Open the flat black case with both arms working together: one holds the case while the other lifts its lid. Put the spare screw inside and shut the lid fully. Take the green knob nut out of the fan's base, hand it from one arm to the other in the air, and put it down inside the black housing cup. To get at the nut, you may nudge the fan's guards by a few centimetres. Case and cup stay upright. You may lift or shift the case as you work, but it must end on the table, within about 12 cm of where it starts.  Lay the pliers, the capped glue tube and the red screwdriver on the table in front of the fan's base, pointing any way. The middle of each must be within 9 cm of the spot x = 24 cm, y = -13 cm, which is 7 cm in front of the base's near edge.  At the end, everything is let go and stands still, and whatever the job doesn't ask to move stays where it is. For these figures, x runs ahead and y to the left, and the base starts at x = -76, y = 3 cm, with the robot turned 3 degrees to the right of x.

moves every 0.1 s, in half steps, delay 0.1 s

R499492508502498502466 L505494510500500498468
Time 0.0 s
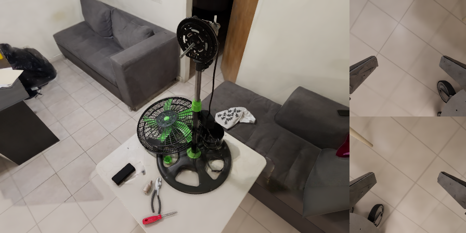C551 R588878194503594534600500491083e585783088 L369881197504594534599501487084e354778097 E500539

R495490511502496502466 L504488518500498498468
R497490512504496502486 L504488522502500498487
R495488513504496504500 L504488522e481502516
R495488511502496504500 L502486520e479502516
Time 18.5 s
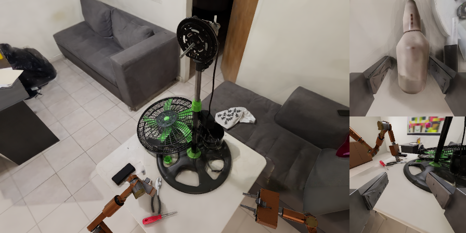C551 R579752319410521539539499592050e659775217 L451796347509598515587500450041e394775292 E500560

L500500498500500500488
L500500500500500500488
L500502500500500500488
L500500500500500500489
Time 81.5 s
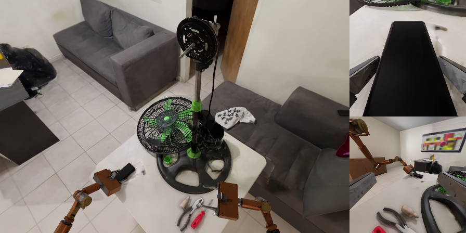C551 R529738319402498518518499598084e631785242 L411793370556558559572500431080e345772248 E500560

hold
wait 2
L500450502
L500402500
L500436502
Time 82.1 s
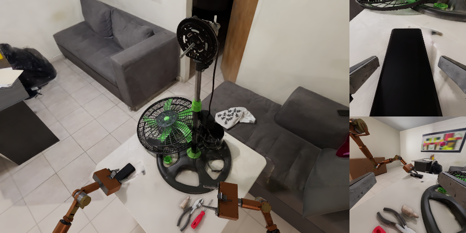C551 R529738319402498518518499598084e631785242 L412783369557558559572499431080e344771250 E500560

L500484502
hold
hold
hold
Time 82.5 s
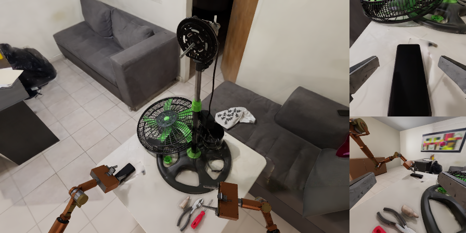C551 R529738319402498518518499598084e632784242 L411780370557557560572500431080e342768256 E500560

R535474489516502496460 L531462507501514508460
R568446477534502495460 L560424516502528516460
R580436474538500494476 L570408522506532518470
R580438472537500492492 L569404526508532519486
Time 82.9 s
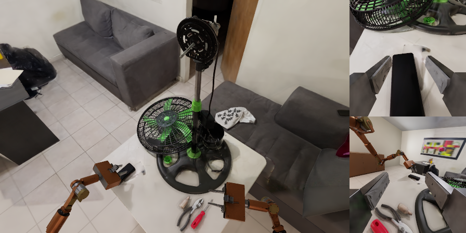C551 R539730315402498518518480596043e639782242 L421769372560563550560506420036e341763271 E500560

R578438475537502492500 L571406523508532519495
R578438475537502492500 L567402526508532519500
R580438474537502492500 L568408522508532519500
R578438473537500492500 L571402523510532519500
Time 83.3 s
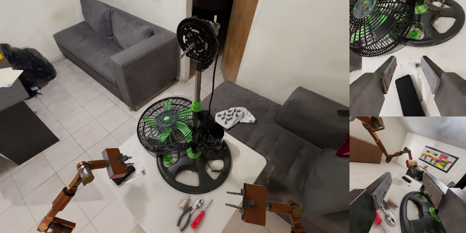C551 R557716309402498518517452586041e651778242 L436750376561570538537518409031e346751296 E500560

R545464486522500496500 L540438516507518511500
R510494497 L511480507
hold
hold
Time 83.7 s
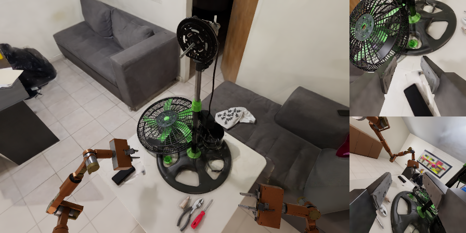C551 R564711307402498519517444581040e657775241 L443742378561571535527523406031e352745309 E500560

R502502500e506496499
R508508499506500495500e520490496
R516514496513500489500e534482495
R523520494520498484500e549472489
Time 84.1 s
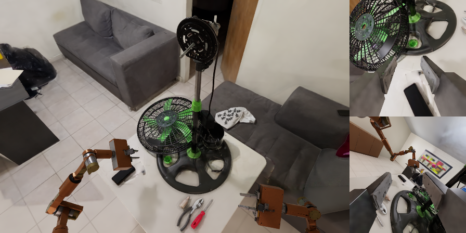C551 R565713307402501519514439578040e661772240 L443742378561571535527523407031e351745309 E500560

R529526491524498481500e565462483
R533530491528496477500e574452478
R539534488532494475500e578442480
R543532488533492472500e582432476
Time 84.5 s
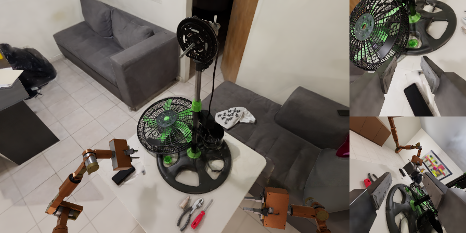C551 R572719304402513517500422562040e675762236 L442742378561571535527523407031e351745309 E500560

R547534485533490471500e584422477
R547530485533490471500e580414474
R545528483533488473500e574410476
R545526483531484473500e568408479
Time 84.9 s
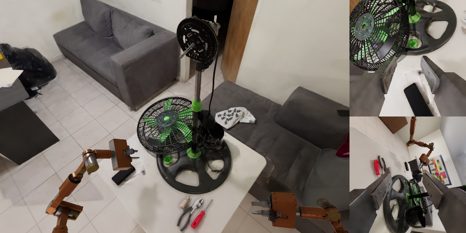C551 R582725301406530515478410538040e692745231 L442742378561571535528523407031e351745309 E500560

R543522484529484473500e559406484
R541518486528484475500e551408485
R535516486522484480500e541416488
R529512489518486482500e531426491
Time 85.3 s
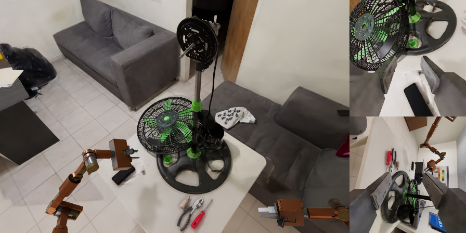C551 R590729297411544511458410515040e703727228 L442742378561571535528523407031e351745309 E500560

R523510492517488484500e523438494
R518506494511490489500e516454496
R510504495506494495500e508474497
R504500498e504492496
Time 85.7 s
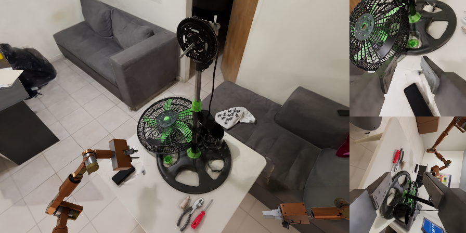C551 R594731296414550509450413504040e707717227 L442742378561571535528523407031e351745309 E500560

hold
hold
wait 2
L504504502e504502502
L517520504503508508500e515502509
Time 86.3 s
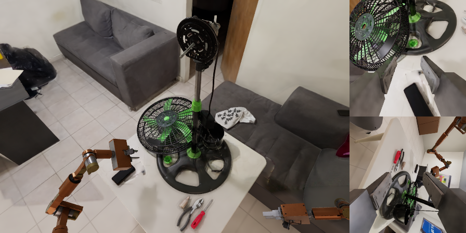C551 R594731296414550508450413504040e707716227 L442742378560571535528523407031e353745310 E500560

L533542507506516518500e530500519
L547556507509524525500e545500528
L559568508511532531500e558500536
L569576509514538537500e570496541
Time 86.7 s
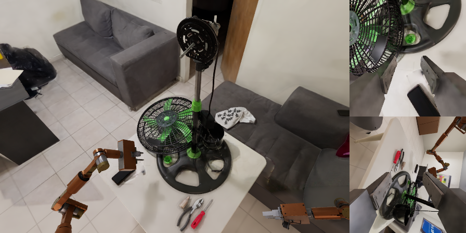C551 R593731296414550508450413504040e707716227 L451755380552580530505532405031e361745314 E500560

L575582509516544543500e581492544
L575578509519550546500e589488546
L573572509521552552500e595482545
L567564511521554554500e599476543
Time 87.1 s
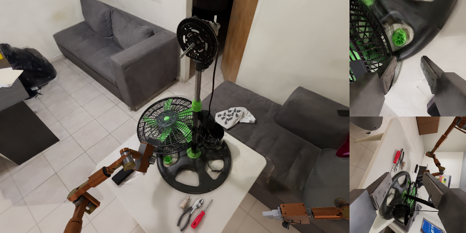C551 R593731296414550508450413504040e707716227 L467772382531591527458538418031e378742323 E500560

L560552514521556554500e596472537
L552538517523552554500e593470531
L546522520523548552500e589468525
L540508522519544548500e582468520
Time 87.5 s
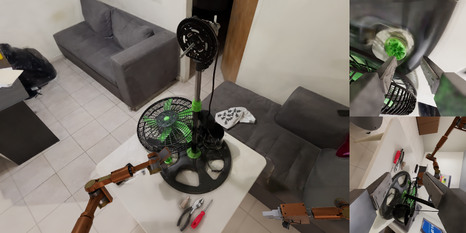C551 R593731296414550508450413504040e707716227 L478781386504593536417523449031e398736330 E500560

L530500523518538544500e572468515
L524492520516530537500e557474510
L519490514511522527500e543480506
L511494509508512515500e524488504
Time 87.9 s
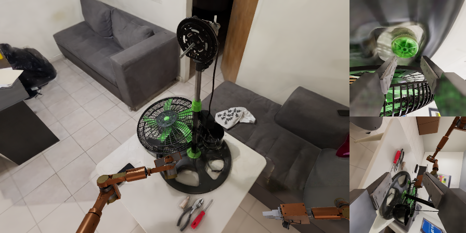C551 R593731296414550508450413504040e707716227 L483781390488587547404502473031e410731333 E500560

L504498504503504506500e508496501
hold
hold
hold
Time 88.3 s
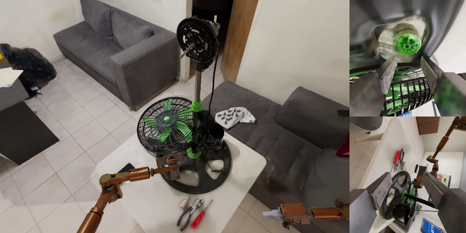C551 R594731296414550508450413504040e707716227 L483780390487586549403500474031e413730333 E500560

hold
L501518506e500506496
L499550514e501518492
L499554514e501520490
L499530506e499512494
L498508502
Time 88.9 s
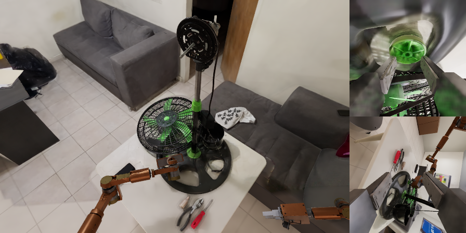C551 R594731296414550508450413504040e707716227 L483789393486586548403499474031e413732332 E500560

L500500500
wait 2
L500502500
L500504500
L500506500
L500506500
L500506500
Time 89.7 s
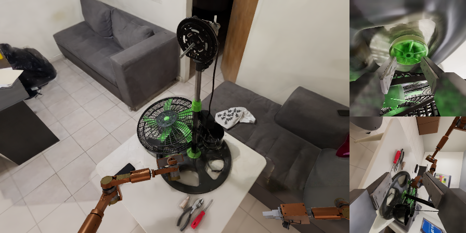C551 R594731296414550508450413504040e707716227 L483789393486586549403499474031e413733332 E500560

L500506500
L500506500
L500504500
L500504500
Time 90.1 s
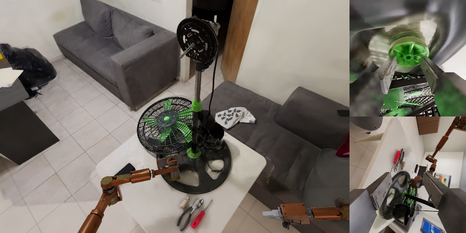C551 R594731296414550508450413504040e707716227 L483790393487586549403499474031e413733331 E500560

L500506500
L500506498
L500506500
L500506500
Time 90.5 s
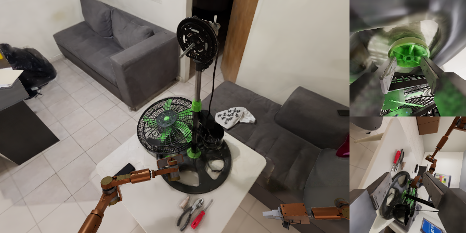C551 R594731296414550508450413504040e707716227 L483790394487586549403500474031e413733331 E500560

L500500500
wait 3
L500504498
L500506498
L506504503
L513502507
L513502505
L513502505
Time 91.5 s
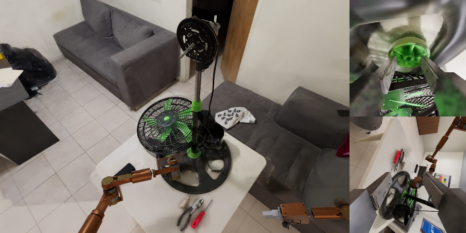C551 R593731296414550508450413504040e707716227 L484790395486586549404499473031e415733331 E500560

L513504505
L510504503
L510502503
L510502503
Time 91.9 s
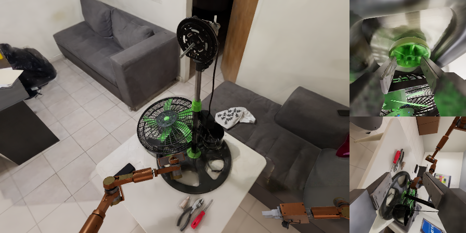C551 R593731296414550508450413504040e707716228 L485790396486586549404499474031e417732331 E500560

L508504501
L508504501
L508502501
L508502499
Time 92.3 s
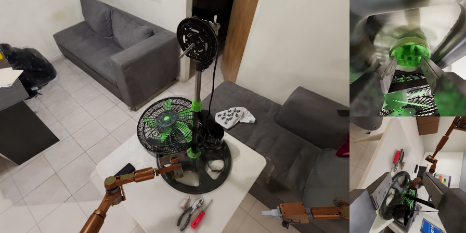C551 R593731296414550508450413504040e707716228 L487790397486586549404499474031e418732331 E500560

L506504499
L506496495
L507486489
L501492494
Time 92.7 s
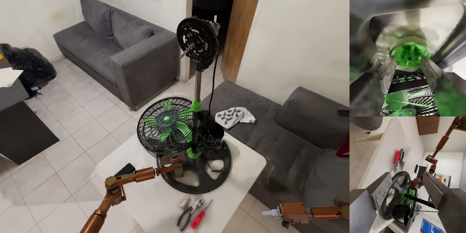C551 R593731296414550508450413504040e707716228 L487790396486586549404499474031e419732331 E500560

hold
hold
hold
L502502500500500500535
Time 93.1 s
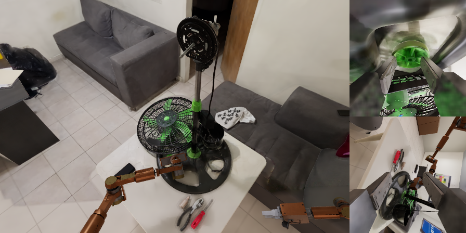C551 R593731296414550508450413504040e707716228 L488790395486586549403499474031e419731331 E500560

L502502500500500500535
L500500500500500500516
hold
hold
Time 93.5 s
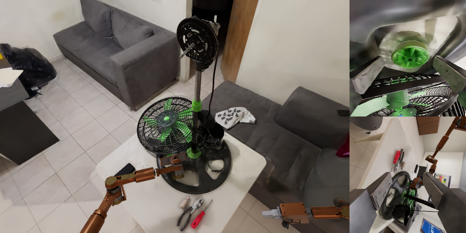C551 R593731296414550508450413504040e707716228 L488790395486586549403499474066e419732331 E500560

hold
L499508506e500502500
L494522517e500506498
L494524517e498508498
L497512506e498504498
hold
